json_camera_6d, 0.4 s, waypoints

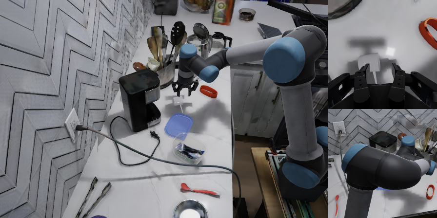R 105 -81 1341, 0 59 81, 100 -7 6, 44. Camera 976, -1 -70 -71
{"arm": {"position": [0.105, -0.081, 1.341], "rotation": [-0.091, -0.802, 0.590, 0.996, -0.072, 0.055], "gripper": 0.044}}

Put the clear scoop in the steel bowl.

{"arm": {"position": [0.095, -0.051, 1.312], "rotation": [-0.186, -0.788, 0.587, 0.982, -0.138, 0.125], "gripper": 0.044}}
